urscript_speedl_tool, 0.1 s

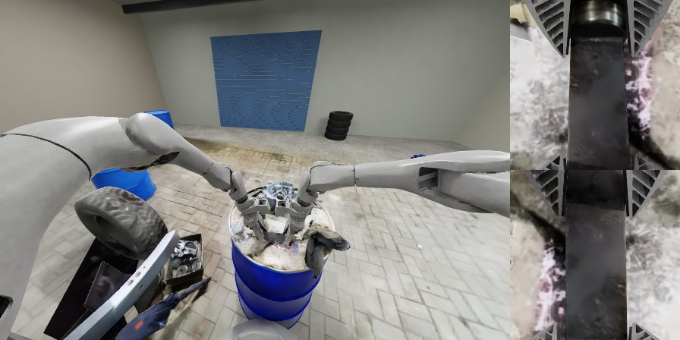R 148 639 440, -18 98 3, 16 0 99, 45. L 47 646 457, 42 91 -7, -17 0 -99, 43. Base. Camera 669, 0 51 86, 100 0 0

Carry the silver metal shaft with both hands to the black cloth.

speedl(in_tool([0.001, -0.023, -0.023, 0.00, 0.00, 0.00]), a=5) # right
rq_move(177) # right
speedl(in_tool([0.023, 0.025, -0.022, 0.00, 0.00, 0.00]), a=5) # left
rq_move(180) # left
set_base([0.000, 0.000, 0.00])
